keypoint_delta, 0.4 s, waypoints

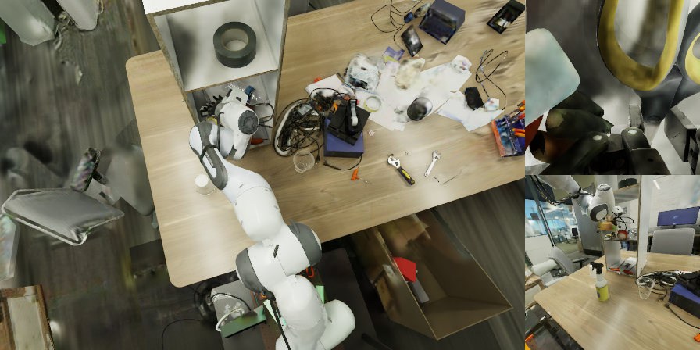R -180 1075 584, -43 72 55, -88 -20 -43, 19. Camera 1427, 2 96 27, 100 -2 0

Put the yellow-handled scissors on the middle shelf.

R499500500484498492516505508
